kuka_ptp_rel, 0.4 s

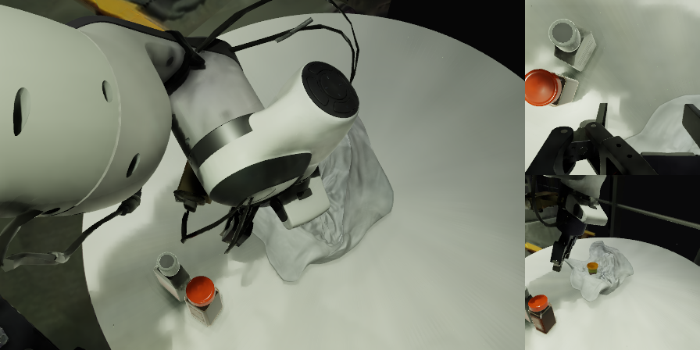R joints 15 17 -12 -127 29 132 45, 507 82 153, -15 31 -94, 89 45 1, 69. Camera 249 -186 873, 40 33 -85, 63 -78 0

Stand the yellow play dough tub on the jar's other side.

PTP_REL {A1 -6.19, A2 9.71, A3 1.41, A4 13.97, A5 4.36, A6 -9.68, A7 -2.44}
GRIP(68.1)
